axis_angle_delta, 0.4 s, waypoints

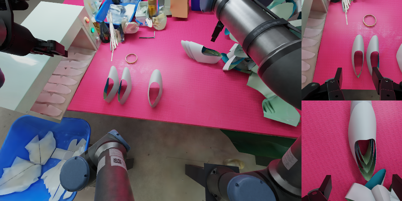R 721 -259 216, 1 0 -100, 90 -44 1, 87. L 379 370 427, 47 -2 -88, -1 -100 2, 48. Camera 88 0 764, 38 9 -92, 10 -99 -6

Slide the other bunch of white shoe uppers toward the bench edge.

right position: 3.3 0.2 -2.6; rotation: -0.30 0.25 0.92 6.8
left position: 0.0 -0.1 0.1; rotation: 0.66 0.19 -0.73 0.4; gripper: 4.8
